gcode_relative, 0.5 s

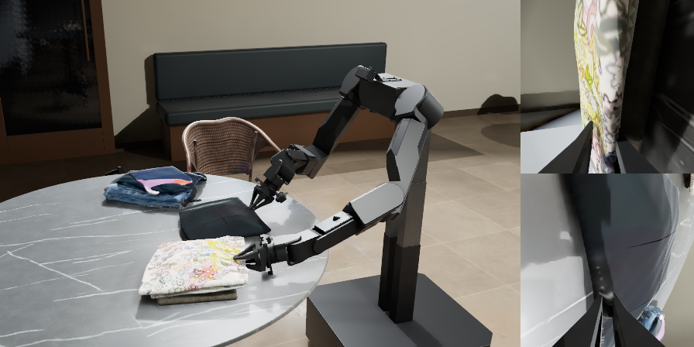R 636 29 54, 70 8 -71, 70 13 70, 9. L 791 393 59, 96 -21 -18, -17 5 -98, 19. Base. Camera 1163 1753 837, -29 -89 -34, -95 31 0

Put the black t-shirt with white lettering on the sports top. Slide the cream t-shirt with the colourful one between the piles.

T1 G91 G1 X2.5 Y8.0 Z44.8 A2.1 B-1.0 C-0.1 S0.0
T2 G91 G1 X2.4 Y3.0 Z30.9 A-1.9 B-7.1 C0.5 S0.0
